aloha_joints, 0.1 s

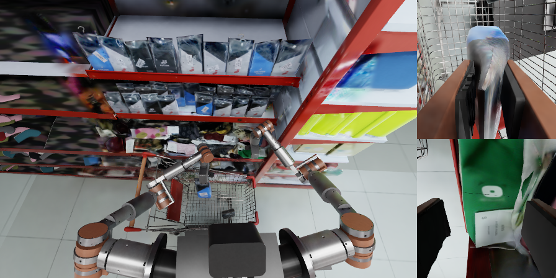R joints -45 75 61 -70 23 105 -54, 546 -264 394, 8 -15 -99, 99 -8 9, 50. L joints -126 -104 138 -68 -39 107 29, 361 61 377, -35 -4 -93, -93 13 35, 16. Camera 25 55 1538, 48 -2 -88, -4 -100 0
[-2.195, -1.812, 2.403, -1.187, -0.685, 1.863, 0.509, 0.22, -0.786, 1.314, 1.070, -1.223, 0.395, 1.838, -0.936, 0.70]

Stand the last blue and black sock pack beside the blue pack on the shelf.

[-2.331, -1.842, 2.346, -1.375, -0.640, 2.058, 0.440, 0.00, -0.786, 1.314, 1.070, -1.223, 0.395, 1.838, -0.936, 0.70]
